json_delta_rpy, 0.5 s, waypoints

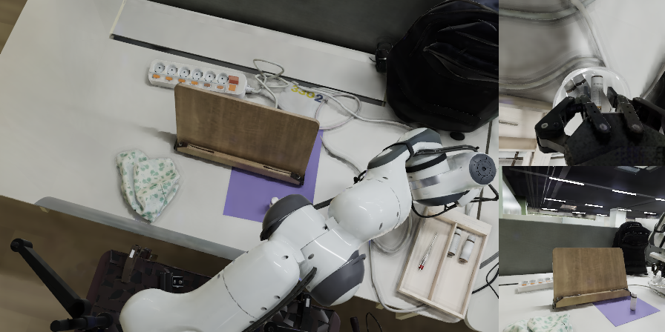R 594 -504 43, 19 10 -98, 97 15 20, 40. Camera 119 -118 1322, 29 8 -96, 26 -97 0

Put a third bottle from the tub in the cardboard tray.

{"arm": {"position": {"x": -0.3, "y": -0.4, "z": 0.0}, "grip": 0.00}}
